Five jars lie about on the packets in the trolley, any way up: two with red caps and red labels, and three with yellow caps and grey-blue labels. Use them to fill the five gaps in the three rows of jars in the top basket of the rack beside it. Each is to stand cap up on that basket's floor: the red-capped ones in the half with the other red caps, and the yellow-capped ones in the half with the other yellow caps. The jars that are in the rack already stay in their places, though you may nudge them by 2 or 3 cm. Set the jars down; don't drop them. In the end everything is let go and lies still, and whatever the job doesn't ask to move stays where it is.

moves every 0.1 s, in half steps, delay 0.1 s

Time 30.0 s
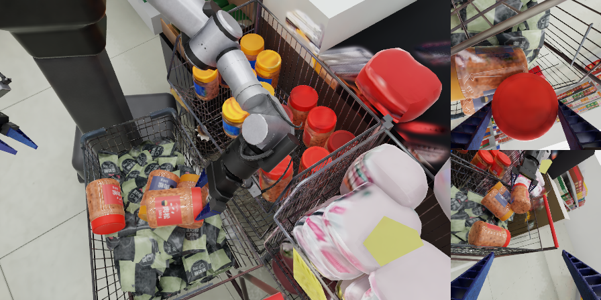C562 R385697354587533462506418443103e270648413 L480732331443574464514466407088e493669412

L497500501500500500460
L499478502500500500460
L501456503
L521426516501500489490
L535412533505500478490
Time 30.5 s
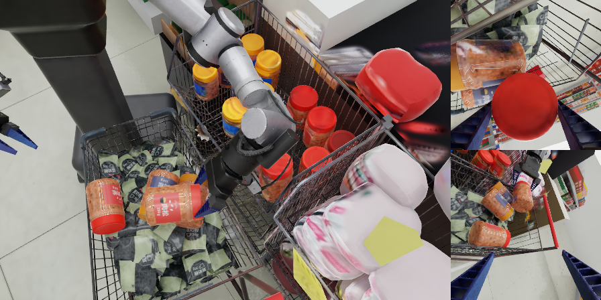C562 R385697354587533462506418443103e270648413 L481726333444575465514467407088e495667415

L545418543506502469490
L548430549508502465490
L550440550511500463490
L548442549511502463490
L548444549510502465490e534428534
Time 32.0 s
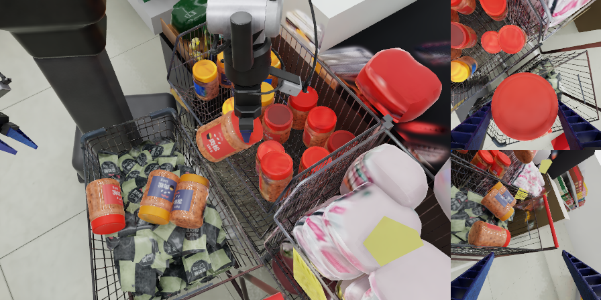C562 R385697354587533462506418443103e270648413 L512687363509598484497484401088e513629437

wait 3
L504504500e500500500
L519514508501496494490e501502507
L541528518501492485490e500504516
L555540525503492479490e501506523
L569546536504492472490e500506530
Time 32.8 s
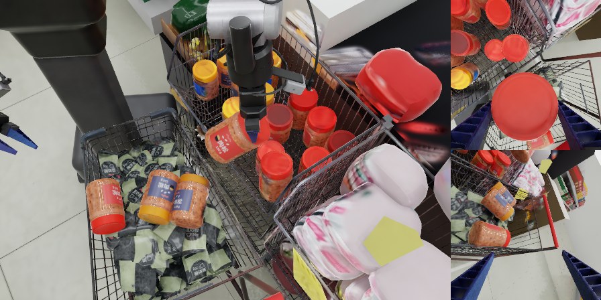C562 R385697354587533462506418443103e270648413 L519691365518597485499485401088e513630440

L577548547504494468490e498506538
L582544554503496465490e497502544
L584536559504498463490e495498547
L579528564505502462490e494492549
L573518563503506461490e490488552
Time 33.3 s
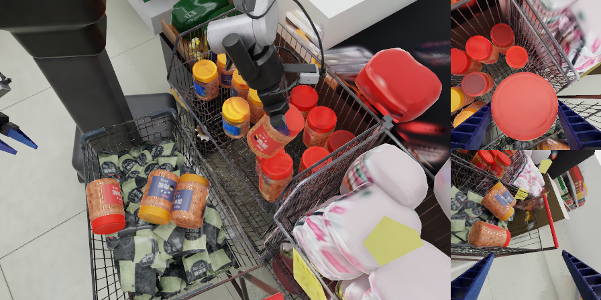C562 R385697354587533462506418443103e270648413 L541701378549586488498488401088e512630450

L562508561504510463490e487482552
L551500557505514466490e487476550
L539492549505516471490e487472545
L525490541505518473490e485472540
L516486534504520477490e485470535
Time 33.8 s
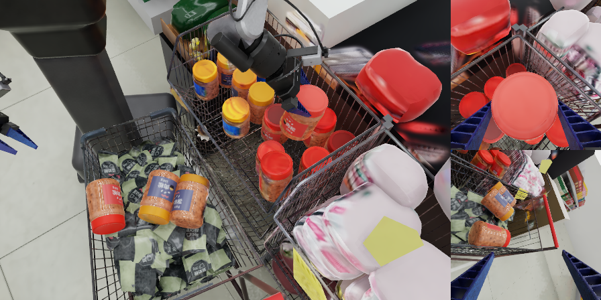C562 R385697354587533462506418443103e270648413 L556701391573567483483493402088e509625462

L505490528505518482490e486472529
L502490522505514487490e489476519
L498492512503512490490e491482513
L499494506503508495490e495488509
Le498496504
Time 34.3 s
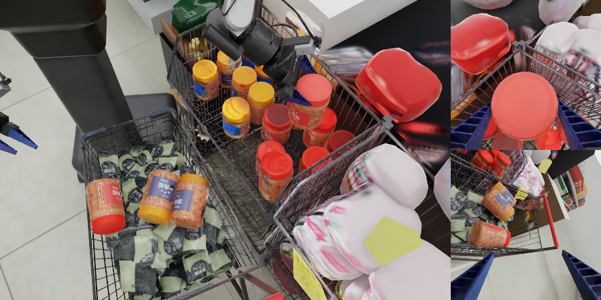C562 R385697354587533462506418443103e270648413 L557698396578557474469499405088e506619468

hold
hold
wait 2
L500514500
L500528500
L499546502
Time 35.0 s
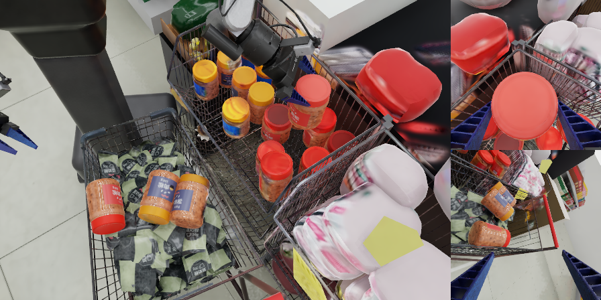C562 R385697354587533462506418443103e270648413 L557700397578557474468500405088e506619467

L500556500
L499566502
L502570501
L502550501
L502548501
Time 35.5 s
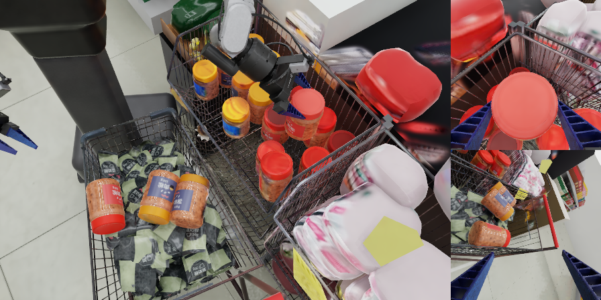C562 R385697354587533462506418443103e270648413 L556715397578557474468500405088e510625459

L501560498
L501550503
L501550498
L504560497
L502550501
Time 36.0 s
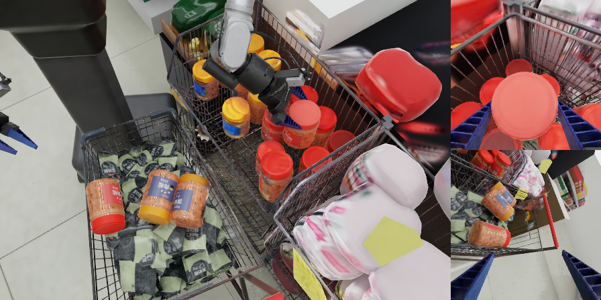C562 R385697354587533462506418443103e270648413 L556729397578557474468500405088e509638459

L503548499
L502562496
L501552503
L503544499
L504554497
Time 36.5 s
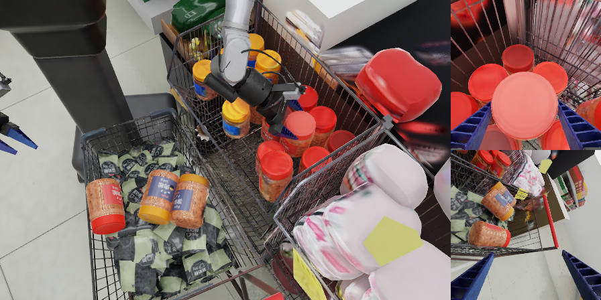C562 R385697354587533462506418443103e270648413 L556743397578557474468500405088e506652459

L501556503
L504542502
L503532499
L503530499
L503524499
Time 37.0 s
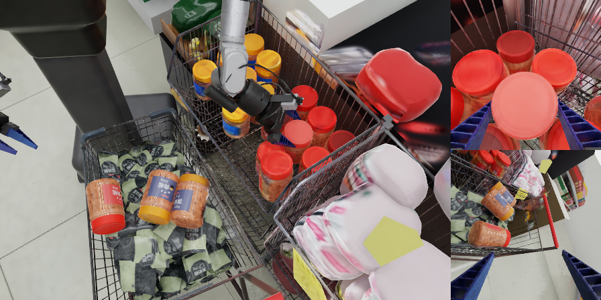C562 R385697354587533462506418443103e270648413 L556755397578557474468500405088e501662458

L503520499
L501516498
L501514498
L501510498
L503506499
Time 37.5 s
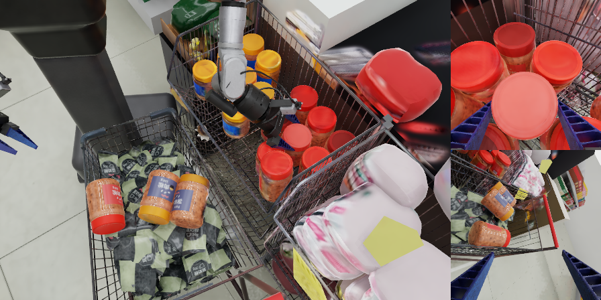C562 R385697354587533462506418443103e270648413 L556759397578557474468500405088e499666457

hold
hold
L501500498498500499514
L501500498498500499508
L500480500500500500505
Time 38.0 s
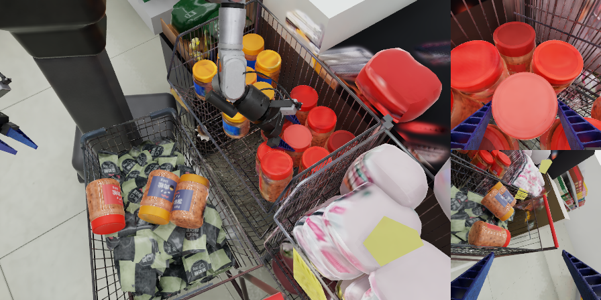C562 R385697354587533462506418443103e270648413 L557760397578557474468499405093e499666457

L497460501
L487436491502508496500
L473422483506516494500
L458428473507522492500
L449440468508526493500
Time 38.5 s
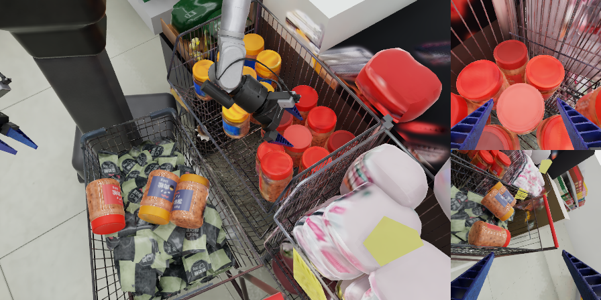C562 R385697354587533462506418443103e270648413 L554747395578555471463502407096e503658459

L447450467509528491500
L450452466509530491500
L447456469509530491508
L447452469509528491508
L446456470508526493500
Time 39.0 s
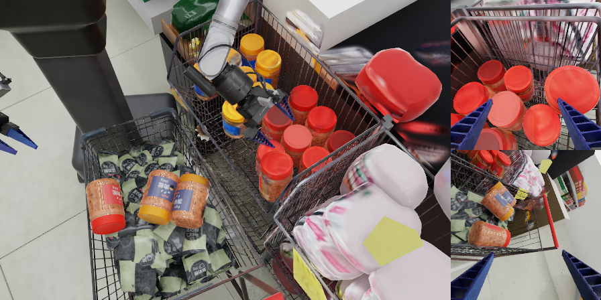C562 R385697354587533462506418443103e270648413 L540732384572551454440515422100e507647459

L449454468508524493500
L470474484505512496500
L489494494
hold
hold
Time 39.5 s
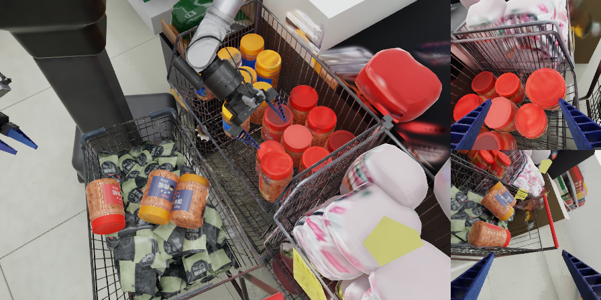C562 R385697354587533462506418443103e270648413 L532725379568551447431521431102e509642457

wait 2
L498502499500502500500e499500502
L491506495499508497500e497506505
L482512490501516494500e494514511
L473520487502522492500e490522515
L460524485501530489500e488528518
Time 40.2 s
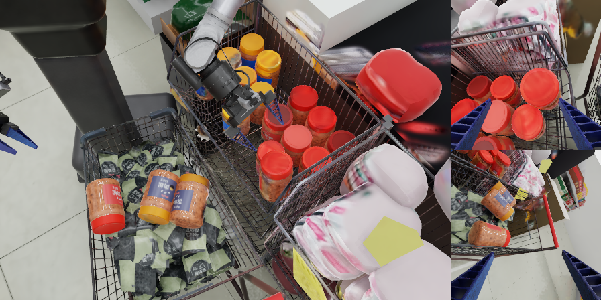C562 R385697354587533462506418443103e270648413 L529726377565548441426523437102e508645458

L444530485502536488500e484532521
L431536489503538486500e481536522
L416540491503542486500e479538522
L402540492506546485500e477538522
L394540497506546485500e475536521
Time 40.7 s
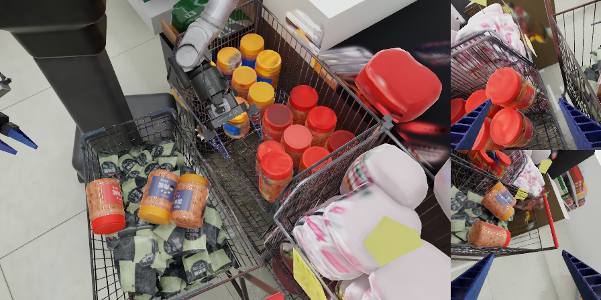C562 R385697354587533462506418443103e270648413 L511733372545542421412535468102e503653463

L388540505505544487500e473534520
L389540512505542487500e475532516
L397534514502538488500e476528514
L411528513501532489500e480524512
L432522511502524492500e486516508
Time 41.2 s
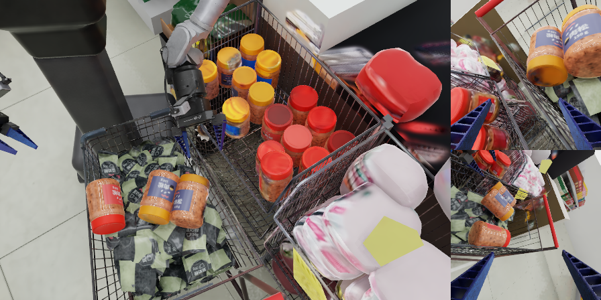C562 R385697354587533462506418443103e270648413 L483742374517539410412547504102e498661468

L459512507502514496500e493508505
L485504503501506498500e499502502
hold
hold
hold
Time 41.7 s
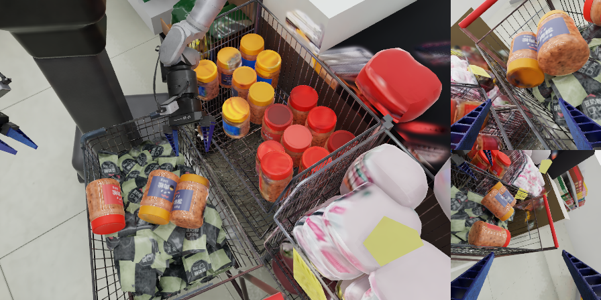C562 R385697354587533462506418443103e270648413 L475744375511540409414550512102e496664469

hold
L501508485
L503514470
L504514459
L506516455
L507522445500500500500
L510524435
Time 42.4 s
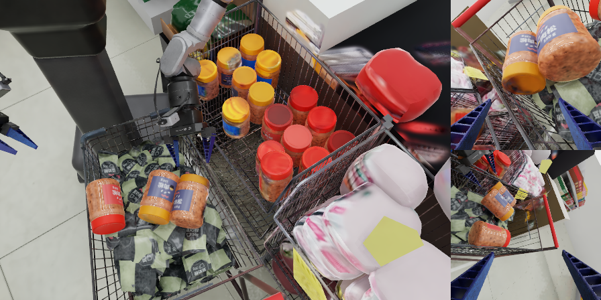C562 R385697354587533462506418443103e270648413 L476749367510541409414550513102e495668464

L510518444
L507514458
L505510471
L504506477
L502504483
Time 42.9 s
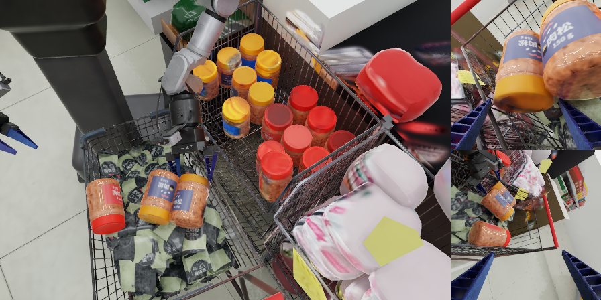C562 R385697354587533462506418443103e270648413 L477753356510541409414550513102e493674457

L502504488
L502500492500500500460
L502498496500500500460
L501498498500500500460
L499498497500500500460
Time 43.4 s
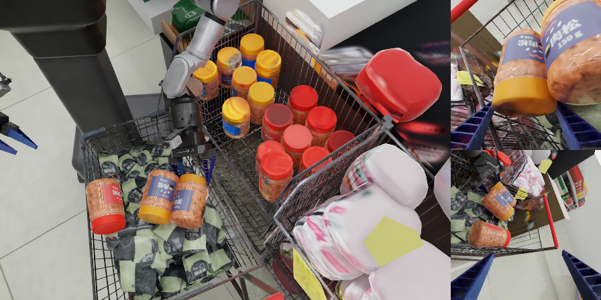C562 R385697354587533462506418443103e270648413 L478754354510541409414550513086e493674456

L499476497500500500460
L499456497499500502460
L501422498
L500400500
L497398496
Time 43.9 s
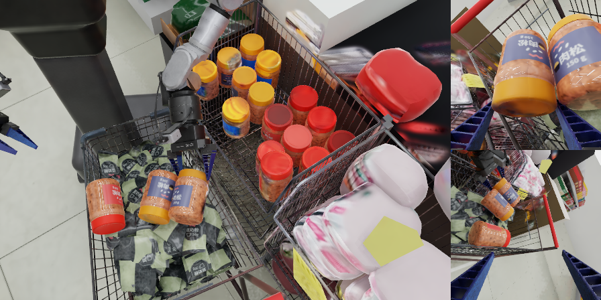C562 R385697354587533462506418443103e270648413 L478743354510542410414550513086e497669457

L495408497
L496448498
L496482498
hold
hold
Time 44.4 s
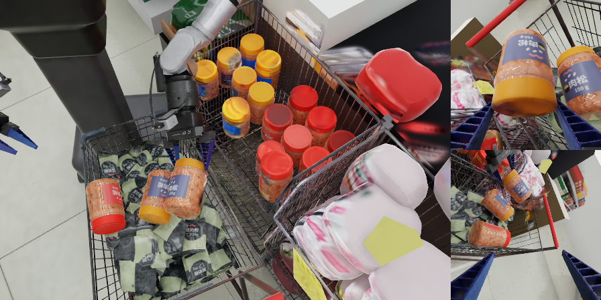C562 R385697354587533462506418443103e270648413 L478729354510541409414549513086e503659458

hold
L504496502499500497490e501498503
L512496507500502491490e500494509
L524494515501504482490e499488518
L536490526499506472490e499482527
L544488536501510464490e499476536
L551488544503512456490e498468542
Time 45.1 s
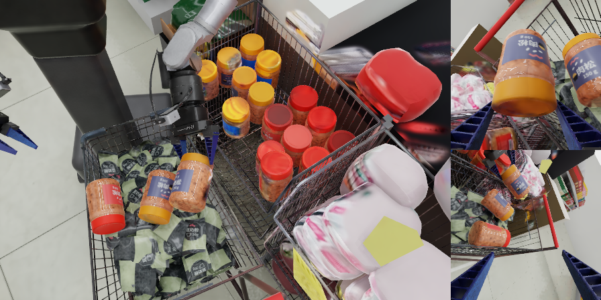C562 R385697354587533462506418443103e270648413 L483727358512539409424563517086e503656462

L555486553505514448490e497462544
L555486562507518442490e496454545
L552484567509524437490e493448546
L548484574516528433490e490440547
L544482579518530430490e490432543
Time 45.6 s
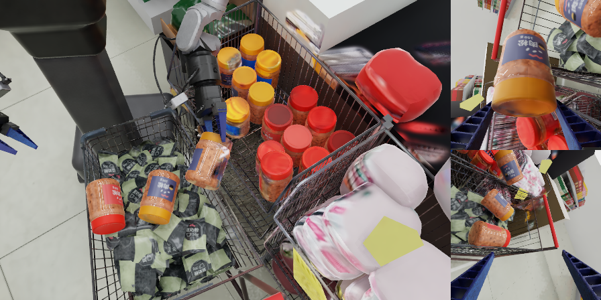C562 R385697354587533462506418443103e270648413 L496722372514537408471590531086e502645473

L535484583519534428490e490430535
L524488586523540428490e488426530
L516492588528544429490e487422525
L509494592528548431490e484422516
L504498593529552434490e486424508
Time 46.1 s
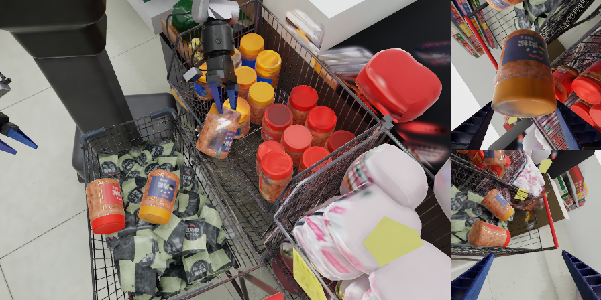C562 R385697354587533462506418443103e270648413 L501718393507547412547577544086e499626481

L500502596530554437490e487426500
L493504596531556444490e488430493
L490506597531556451490e488434489
L490506597529556455490e489440483
L492504594528554461490e491446479
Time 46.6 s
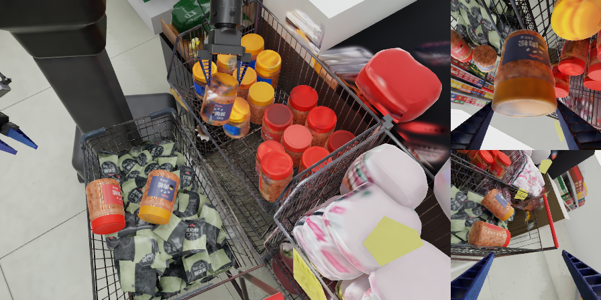C562 R385697354587533462506418443103e270648413 L498719418494569428594528518086e495608480

L492502589526550469490e493452480
L494500581522546476490e493462480
L496500571519538481490e494470481
L498500558516530484490e498476483
L498500542511522488490e498482487
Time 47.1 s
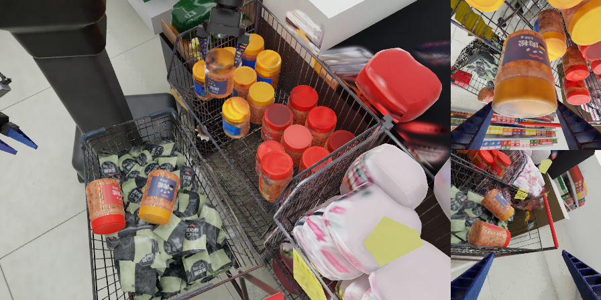C562 R385697354587533462506418443103e270648413 L495719438486584448598503479086e493597476

L498500524507512495490e499490493
L500498509e499496497
hold
hold
hold
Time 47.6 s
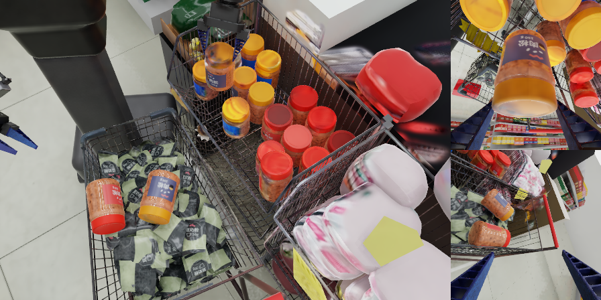C562 R385697354587533462506418443103e270648413 L495719443485587453596501471086e493596474

hold
L502518501
L500534500
L498554499501498498490
L500568500
L499546497
L502546496
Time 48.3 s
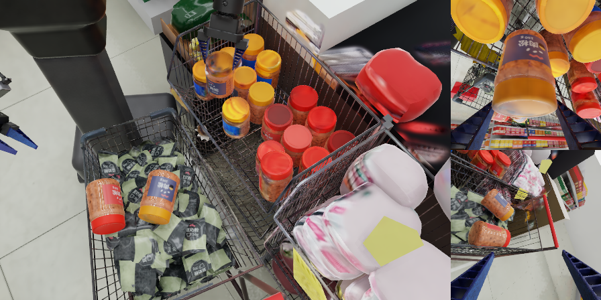C562 R385697354587533462506418443103e270648413 L495730443486587453596500472086e496605478

L501562498
L501568498
L501568498
L500570500
L499550497
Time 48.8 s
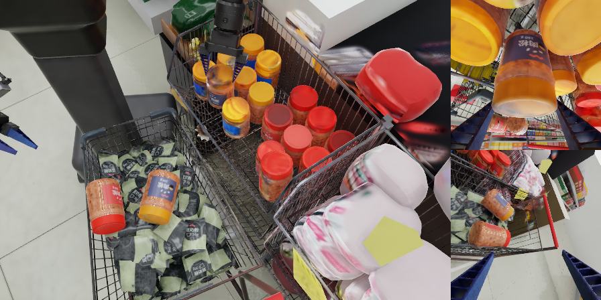C562 R385697354587533462506418443103e270648413 L495746443486587453596500472086e498620481

L501542498
L500548500
L500544500
L501532498
L501522498
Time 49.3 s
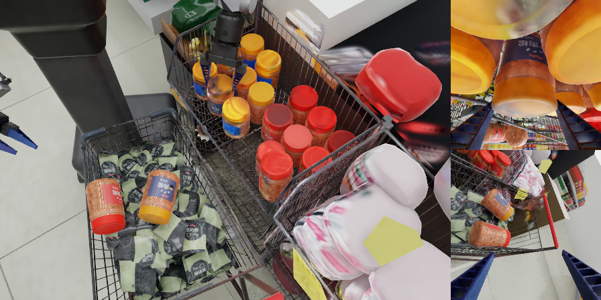C562 R385697354587533462506418443103e270648413 L495757443486587453596500472086e498631483

L500516500
L500512500
L498510499
L499506497
hold
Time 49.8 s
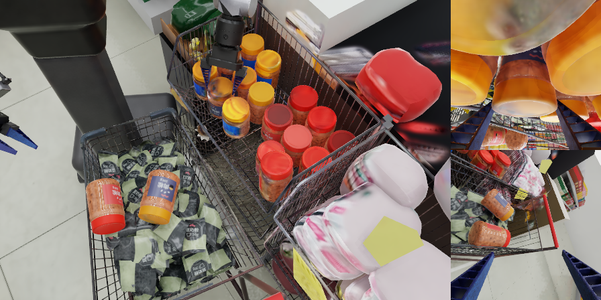C562 R385697354587533462506418443103e270648413 L495760443486587453596500472086e497635483

L500504500501500498514
L499504502501500498514
L500480500500500500511
L501456498
L504430480502496501500
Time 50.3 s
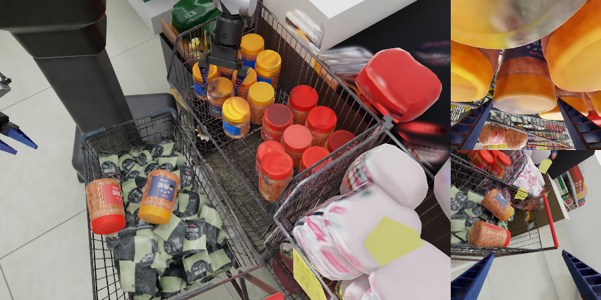C562 R385697354587533462506418443103e270648413 L495758443486587453596500472099e497632482

L503414461504490502504
L502418437504486505500
L505426428506484506500
L506430419506486506500
L505434421507484504500
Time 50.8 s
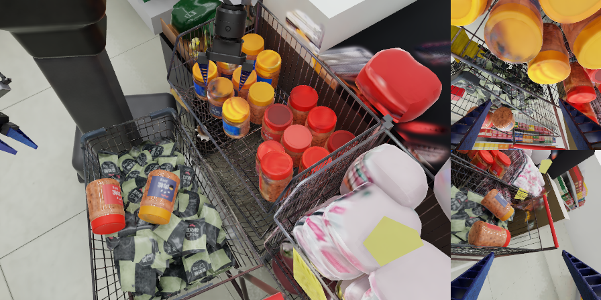C562 R385697354587533462506418443103e270648413 L498738429489589455599504484102e500612476

L504440425505486503500
L503444431504490505500
L501468464
L499492493
hold
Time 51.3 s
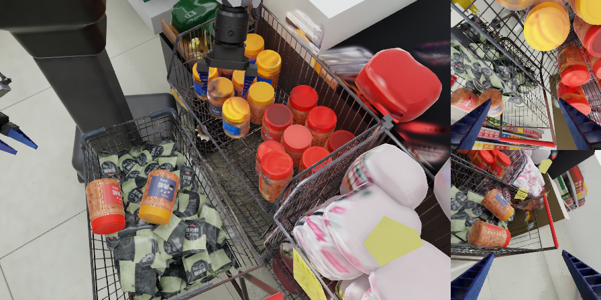C562 R385697354587533462506418443103e270648413 L499726414491590457600507494102e501601467

hold
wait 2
L503504495e503504499
L513512480504502497500e511510483
L525520454507504495500e525516459
L532524424508506493500e534524434
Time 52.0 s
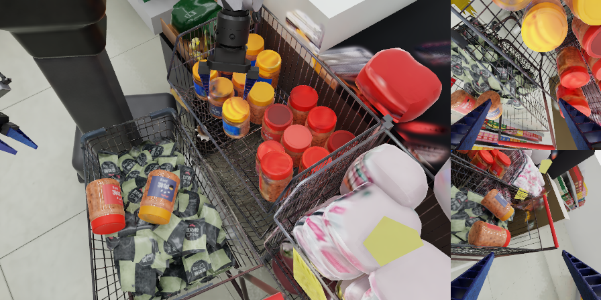C562 R385697354587533462506418443103e270648413 L501728411491591460600507494102e502602463

L530528395508508490500e537532415
L516528370508508490500e534538400
L495522347507508495500e525540384
L465516335505506498500e512542377
L434510334505506503500e499544376
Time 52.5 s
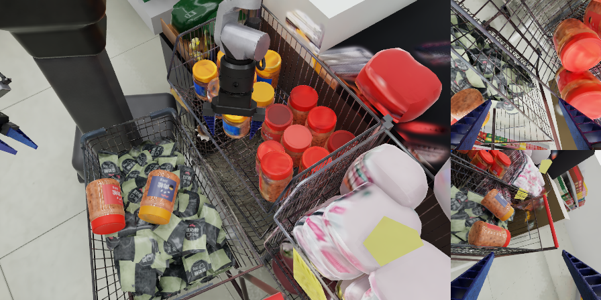C562 R385697354587533462506418443103e270648413 L503735380495595468599502490102e509611438

L404498338504506505500e483538372
L381488351505506507500e470532379
L363482375506506510500e463532393
L362478402507506513500e459526409
L373476428507504513500e460520428
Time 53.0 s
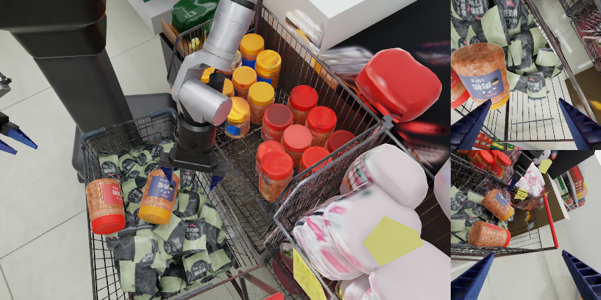C562 R385697354587533462506418443103e270648413 L473735344486596476598511486102e504620408

L403478452504504509500e467514448
L442486473502504505500e480508471
L482494488e492502489
L497498496
hold
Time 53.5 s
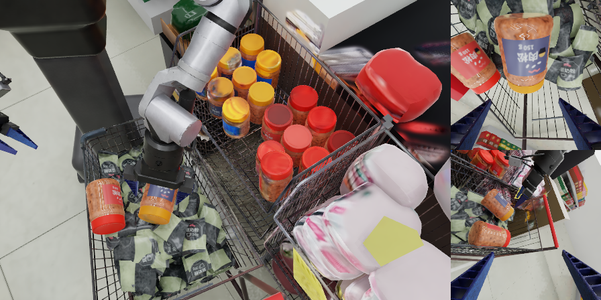C562 R385697354587533462506418443103e270648413 L456731336479596480597517484102e498624397

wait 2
R500500500539514483500 L495520493
R500500500578530465500 L491544488
R500498500586534463500 L492562489
R500498500588534464500 L492568489503496499500
R499498497589534462500 L494562490
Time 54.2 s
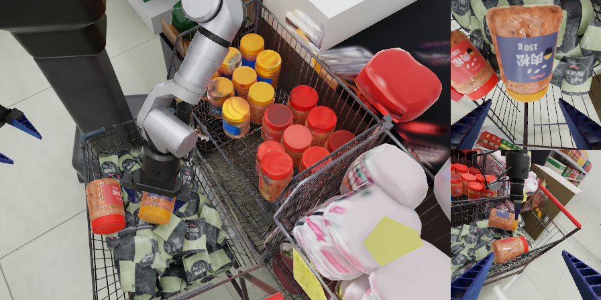C562 R385697354587533462475464410103e270646411 L453740333479596479597518484102e495629393

R499500497587534461500 L496554491
R499500497587534461500 L497544494
R498500499589532462500 L497536496
R501512503556520476500 L499526497
R502524508523510492500 L501518498
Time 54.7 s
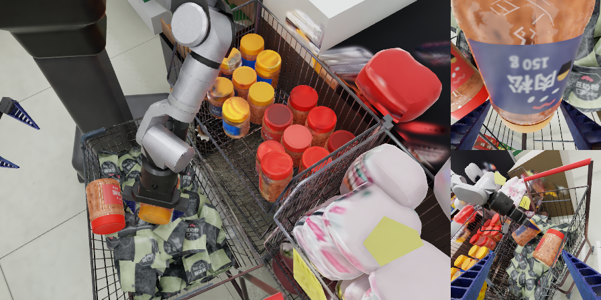C562 R385698354587533463451549428103e270643407 L451752331480596480597517485102e490637389

R506530515523508492500 L501508498500500500460
R507528513526510489500 L502502501500500500460
R508528511526510489500 L500500500500500500460
R508528511526510489500 L500500500500500500460
R509528509526510489500 L485480499496502503460
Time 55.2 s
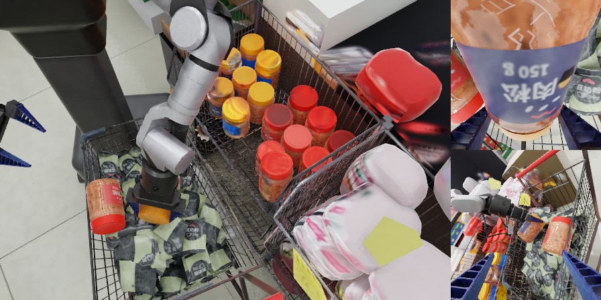C562 R387704357587533463451568446103e271648408 L451753331480596480597517485086e489638388

R510528510526510489500 L471460498494506506460
R509524509522510489500 L459446496491510509490
R507520508519508490500 L454442493490508510490
R506518506517506493500 L453446495492508510490
R510518503517506493500 L455446494491508509490
